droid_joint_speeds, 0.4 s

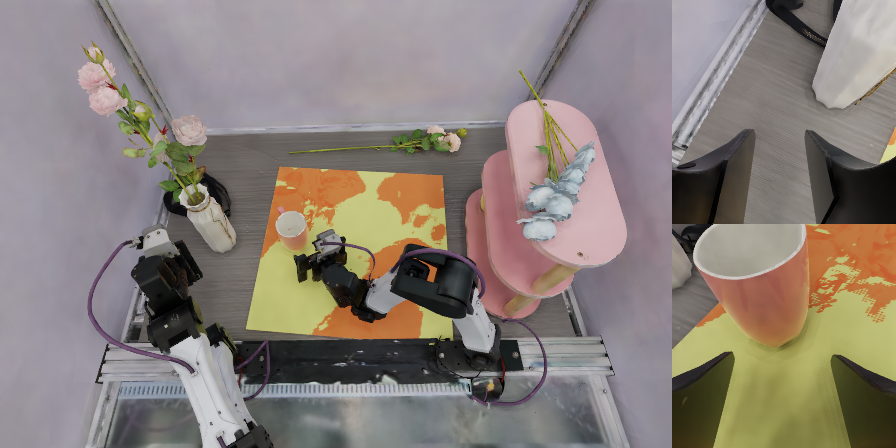R joints 68 119 45 63 37 14, 265 102 59, 85 50 -16, 48 -86 -14, 82. L joints 31 21 28 -32 5 2, 191 402 171, 82 38 -43, 42 -91 0, 40. Camera -156 13 955, 49 2 -87, -1 -100 -3

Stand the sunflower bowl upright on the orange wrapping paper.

[-0.04, -0.43, -0.14, -0.75, 0.11, 0.06, 0.11, 0.00, 0.00, 0.00, 0.00, 0.00, 0.00, 0.53]
